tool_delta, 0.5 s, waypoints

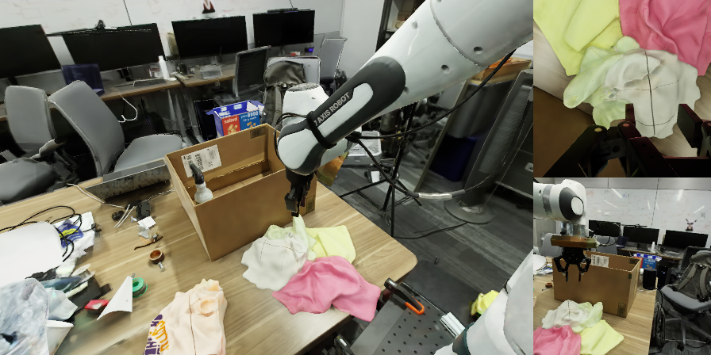R 59 514 555, -1 100 0, -46 0 -89, 41. Camera 754, -4 58 81, 100 6 0

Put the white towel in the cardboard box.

R501495673500501492501
